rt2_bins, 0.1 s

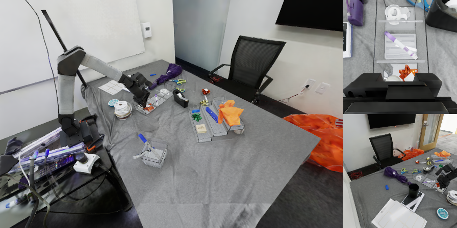R 421 1 28, 43 12 -90, 25 -97 0, 26. Camera 192 -728 610, 39 62 -67, 81 -58 -6

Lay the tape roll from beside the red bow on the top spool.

0 128 128 129 128 128 128 163
